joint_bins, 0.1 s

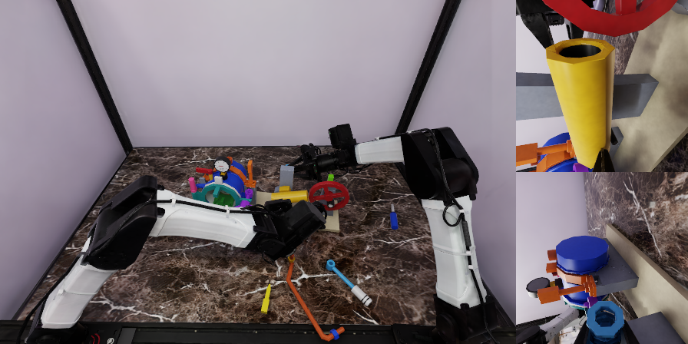R joints 21 129 91 -8 -65 48, 455 -106 110, 3 95 -30, -3 -30 -95, 22. L joints -72 134 99 -14 -61 34, 310 -67 101, 93 -2 -37, -37 -20 -91, 0. Camera -173 -25 634, 76 3 -65, 2 -100 -2

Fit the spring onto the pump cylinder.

129 126 125 130 128 129 0 128 128 128 128 128 128 0
